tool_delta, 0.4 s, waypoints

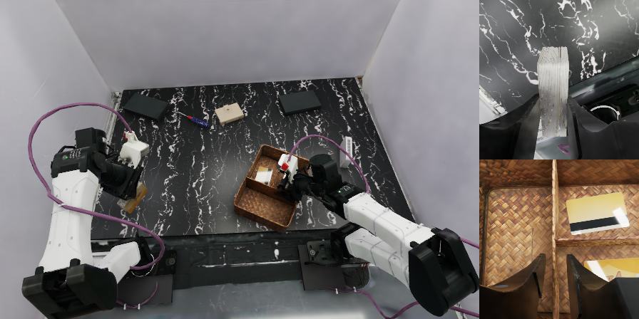R 121 786 359, -78 52 35, 42 1 91, 23. L -326 697 312, 16 93 32, 90 -1 -44, 25. Camera 868, -1 86 52, 100 1 0

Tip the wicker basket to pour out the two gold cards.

R492500510501501499499 L500500500500500500493
